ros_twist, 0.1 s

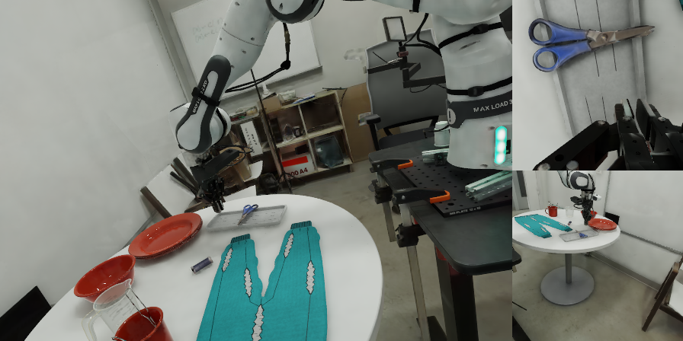R 695 -176 73, -1 0 -100, 40 92 0, 12. Camera 346 679 439, 21 -93 -30, -95 -11 -30

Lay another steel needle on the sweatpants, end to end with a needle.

twist: {linear: {x: 0.012, y: -0.048, z: 0.000}, angular: {x: 0.00, y: 0.00, z: 0.21}}
gripper: {position: 0.013}
